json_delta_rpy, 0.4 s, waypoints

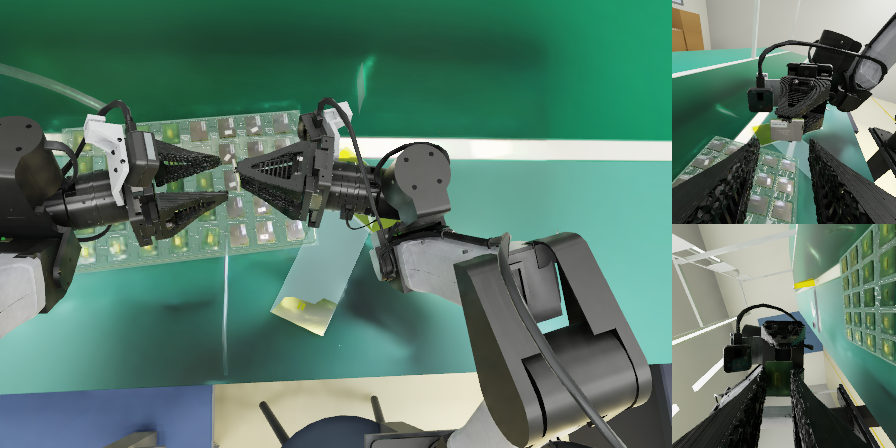R 338 19 155, 13 99 2, -21 4 -98, 23. L 332 58 154, 22 -97 -9, -95 -23 19, 45. Camera 131 -2 712, 26 -13 -96, -4 -99 12

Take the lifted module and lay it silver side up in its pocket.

{"right": {"position": {"x": -0.1, "y": 0.0, "z": -1.3}, "rotation": {"roll": -0.5, "pitch": 0.1, "yaw": -0.1}, "grip": 0.13}, "left": {"position": {"x": -0.5, "y": -12.0, "z": 0.0}, "rotation": {"roll": 0.3, "pitch": 0.4, "yaw": -0.3}}}
